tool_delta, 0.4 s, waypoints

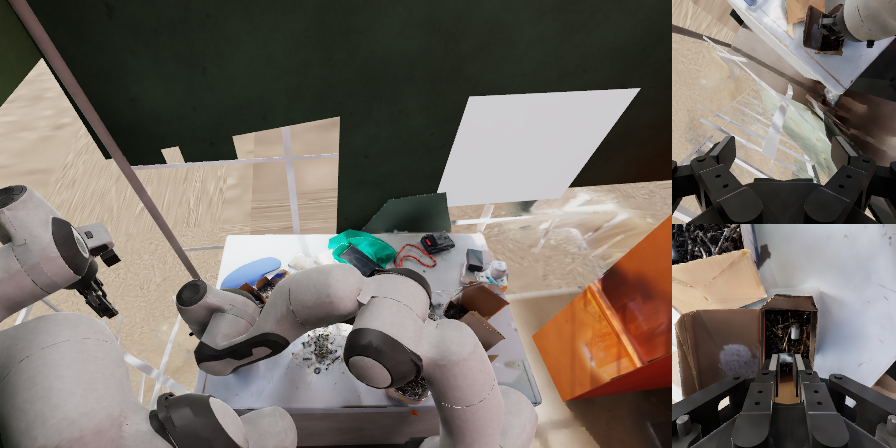R -301 1027 376, 0 100 0, 59 0 -81, 12. L -501 731 373, 0 100 0, 66 0 -75, 85. Camera 1120, 1 77 63, 100 -2 0

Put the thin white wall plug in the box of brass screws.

R500502500500500500488 L500500500500500500500
